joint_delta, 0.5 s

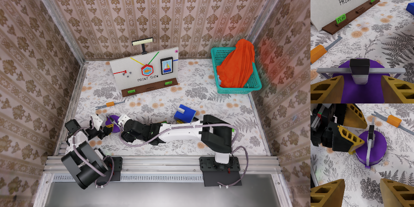R joints 75 107 70 -4 13 15, 150 181 121, 38 66 -64, 84 -53 -5, 43. L joints 38 60 15 -27 63 71, 209 286 77, 68 -59 -44, -66 -75 0, 45. Camera -165 4 949, 49 2 -87, 0 -100 -3

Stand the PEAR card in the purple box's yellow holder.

R500500500500500500501 L568539569323529663501
